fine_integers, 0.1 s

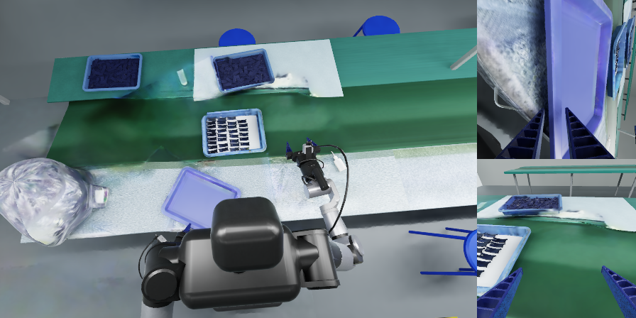R 495 -339 152, 95 13 -28, 14 -99 1, 103. L 128 243 36, 76 -22 -61, 54 -29 79, 30. Camera 66 -11 1273, 31 -2 -95, -8 -100 -1
49475,-33943,15182,-24442,-1785,-18406,10340,12786,24301,3623,19562,12797,7542,2989

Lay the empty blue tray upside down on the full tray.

49482,-33971,15179,-24437,-1786,-18406,10340,13296,24053,3235,19551,12773,7516,3134
